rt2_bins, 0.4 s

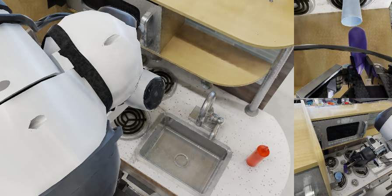R 533 165 179, 8 83 -55, -100 10 -1, 21. Camera 222 -305 911, 41 30 -86, 59 -81 0

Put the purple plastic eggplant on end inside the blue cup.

0 129 141 126 133 128 127 255
